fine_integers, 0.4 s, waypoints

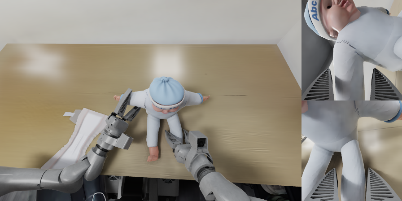R 366 -196 33, 69 25 -68, 14 -97 -22, 78. L 485 -19 148, 82 -51 25, 8 -34 -94, 105. Camera 189 -113 653, 49 5 -87, 4 -100 -4
36613,-19644,3325,-26637,-637,-11099,7807,48468,-1950,14846,-9622,13113,-19521,10486

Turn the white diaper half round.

33165,-20965,7699,-26676,-657,-11075,7958,43678,1024,13777,-9553,13141,-19544,10522
